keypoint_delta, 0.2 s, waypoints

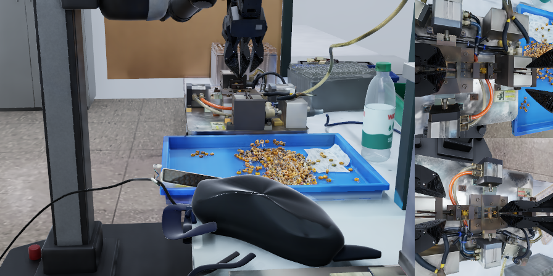R 86 234 1361, -3 87 49, 100 0 7, 36. L 89 276 1510, 3 90 -44, -100 0 -8, 1. Camera 417, 0 29 96, 100 0 0

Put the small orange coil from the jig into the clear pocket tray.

R500500500496500500505500500 L500507502486500498516500501
